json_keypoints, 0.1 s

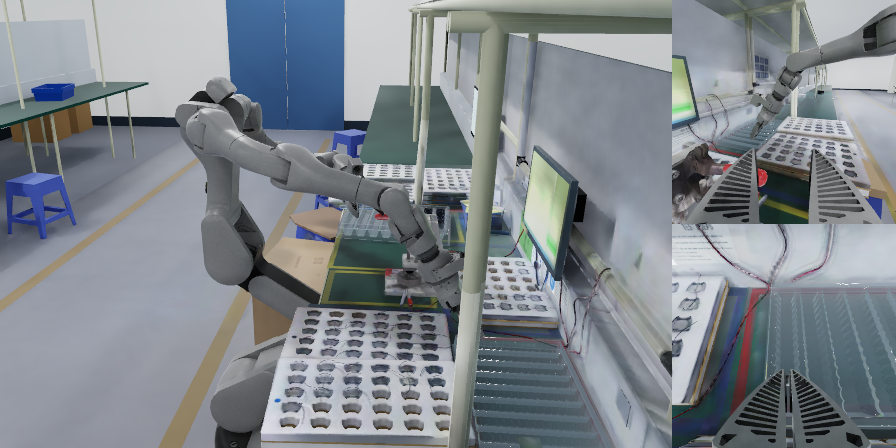R 754 -448 63, 54 1 -84, 1 -100 -1, 5. L 461 -84 242, 34 -93 -17, -94 -34 0, 70. Camera 539 -1765 818, -10 93 -34, 99 11 0
{"right": {"points": [689.2, -449.1, 163.9, 754.0, -435.3, 63.1, 754.1, -460.1, 62.8]}, "left": {"points": [420.2, 27.4, 262.6, 418.3, -99.1, 242.0, 502.9, -68.4, 242.3]}}

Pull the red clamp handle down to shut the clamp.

{"right": {"points": [689.2, -449.8, 162.7, 754.2, -437.9, 62.0, 754.3, -460.4, 61.9]}, "left": {"points": [420.4, 27.4, 262.7, 418.7, -99.0, 242.1, 503.0, -68.4, 242.3]}}
